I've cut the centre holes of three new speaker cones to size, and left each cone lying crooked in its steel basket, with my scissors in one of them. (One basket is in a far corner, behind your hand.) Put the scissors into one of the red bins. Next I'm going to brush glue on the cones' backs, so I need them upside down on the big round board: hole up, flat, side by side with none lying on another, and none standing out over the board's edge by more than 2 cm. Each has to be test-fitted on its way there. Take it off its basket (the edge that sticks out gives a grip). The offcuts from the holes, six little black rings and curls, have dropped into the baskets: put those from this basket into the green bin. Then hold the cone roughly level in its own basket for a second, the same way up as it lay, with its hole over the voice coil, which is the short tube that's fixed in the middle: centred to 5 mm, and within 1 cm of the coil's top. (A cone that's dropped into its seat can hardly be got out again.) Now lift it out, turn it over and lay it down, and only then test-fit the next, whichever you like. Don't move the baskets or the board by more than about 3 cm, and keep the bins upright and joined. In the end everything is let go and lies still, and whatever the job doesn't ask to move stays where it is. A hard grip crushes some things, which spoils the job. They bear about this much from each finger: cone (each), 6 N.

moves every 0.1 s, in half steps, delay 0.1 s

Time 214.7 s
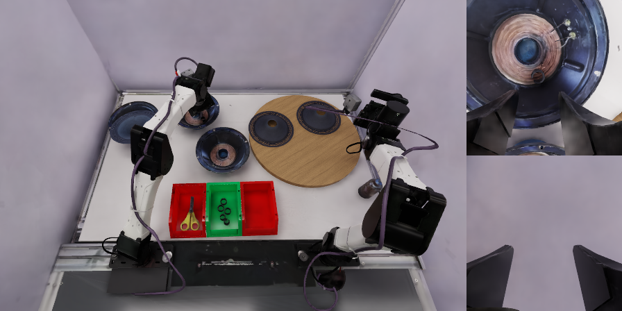C560 R631647387536523590512403520070 L466687415478580556584486552046

L499488498502494504500
L498486496503494503500
L497484499503494503500
L499486498
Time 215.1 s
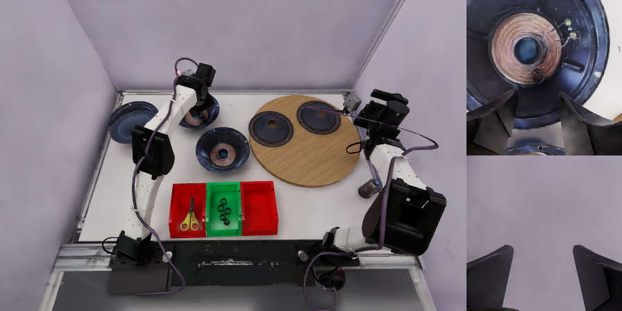C560 R631647387536523590512403520070 L466687415477580556583487554046

L499488498
L498492501
hold
hold
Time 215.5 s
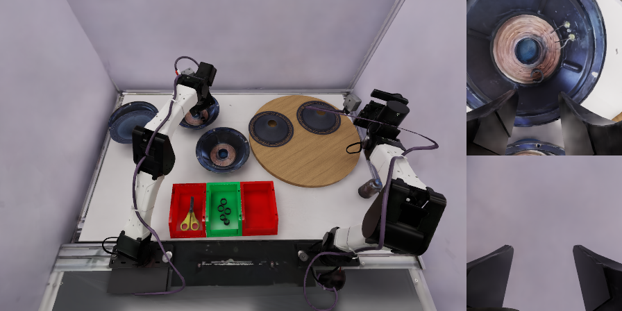C560 R631647387536523590512403520070 L466686414475579556583487555046

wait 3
L500514504
L501528508
L500544511
L499560509
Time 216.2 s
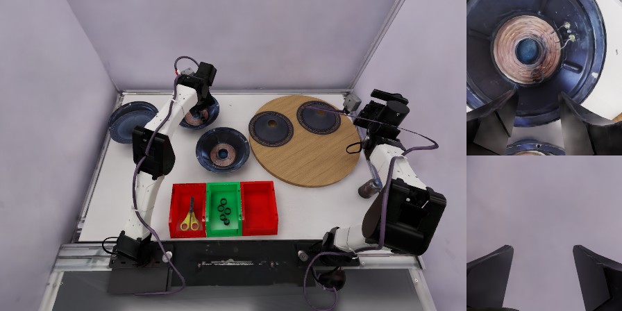C560 R631647387536523590512403520070 L466686415476579557583486555046

L497568508
L498562510
L499552513
L499548513
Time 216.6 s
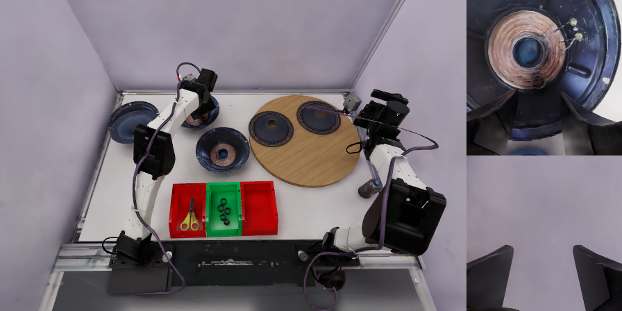C560 R631647387536523590512403520070 L466694416475579556583487555046

L497542508
L496542506
L495540504
L495538504
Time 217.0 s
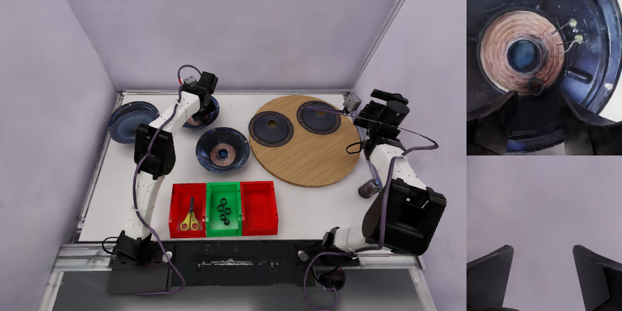C560 R631647387536523590512403520070 L467697417476579557583486555046

L494540502
L494540500
L496538500
L493538499
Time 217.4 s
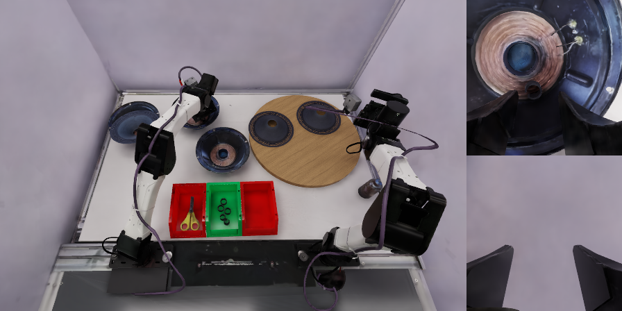C560 R631647387536523590512403520070 L467699417476578557583486555046

L493532499
L495530498
L495526498
L494526496
